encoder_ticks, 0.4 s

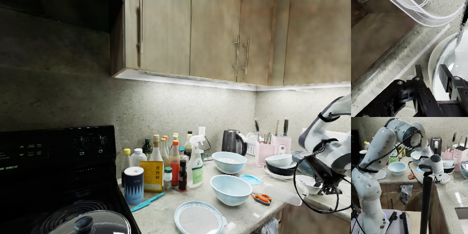R joints -56 35 14 -120 58 181 19, 436 -482 45, 39 -24 -89, 76 -47 45, 30. Camera 135 470 459, 88 -46 -10, -46 -89 2
1415,2441,2204,683,2709,4103,2267,30

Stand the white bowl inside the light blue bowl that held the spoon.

1405,2441,2215,681,2716,4110,2252,0
